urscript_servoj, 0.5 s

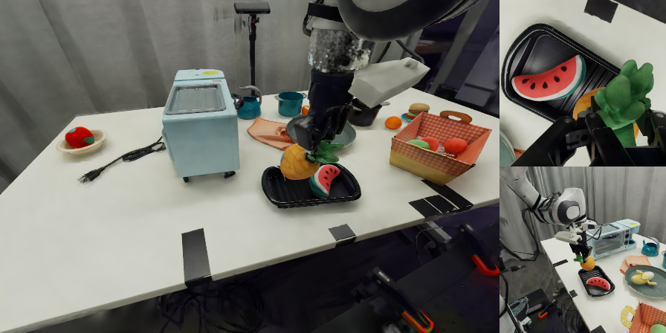R joints 3 -10 15 -149 2 141 3, 410 130 164, 1 -2 -100, -24 97 -2, 37. Camera 147 390 407, 72 -30 -62, -40 -92 -2
servoj([0.0581, -0.1682, 0.2607, -2.6061, 0.0297, 2.4613, 0.0602])
rq_move(148)

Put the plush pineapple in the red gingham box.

servoj([0.0561, -0.3941, 0.1019, -2.6096, 0.0481, 2.2315, -0.3799])
rq_move(254)
